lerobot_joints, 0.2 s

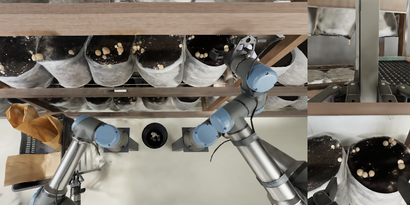R joints -56 -34 -133 -50 63 18, 370 -316 1382, 85 2 -53, 2 -100 0, 88. L joints 66 -188 -59 -104 53 -7, -229 688 571, 97 23 -13, -23 97 -1, 21. Camera -103 13 1931, 35 0 -94, -1 -100 0
{"right_j1.pos": -56.4, "right_j2.pos": -33.6, "right_j3.pos": -133.3, "right_j4.pos": -49.6, "right_j5.pos": 63.3, "right_j6.pos": 18.2, "right_grip.pos": 100, "left_j1.pos": 65.7, "left_j2.pos": -187.7, "left_j3.pos": -58.7, "left_j4.pos": -103.7, "left_j5.pos": 53.1, "left_j6.pos": -7.2, "left_grip.pos": 23}

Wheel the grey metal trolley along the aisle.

{"right_j1.pos": -56.4, "right_j2.pos": -33.6, "right_j3.pos": -133.3, "right_j4.pos": -49.6, "right_j5.pos": 63.3, "right_j6.pos": 18.2, "right_grip.pos": 100, "left_j1.pos": 68.1, "left_j2.pos": -186.4, "left_j3.pos": -63.4, "left_j4.pos": -100.3, "left_j5.pos": 52.9, "left_j6.pos": -7.3, "left_grip.pos": 0}
